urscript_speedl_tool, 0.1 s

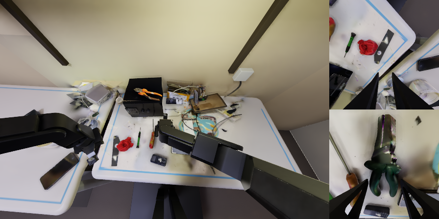R 6 640 183, 0 100 0, 100 0 -4, 75. L -317 505 95, -1 100 0, -82 -1 -57, 29. Base. Camera 662, 1 87 50, 100 -1 0

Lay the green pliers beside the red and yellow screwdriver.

speedl(in_tool([0.000, 0.000, 0.000, 0.00, 0.00, 0.00]), a=5) # right
rq_move(47) # right
speedl(in_tool([0.000, 0.000, 0.000, 0.00, 0.00, 0.00]), a=5) # left
rq_move(180) # left
set_base([0.000, 0.000, 0.00])
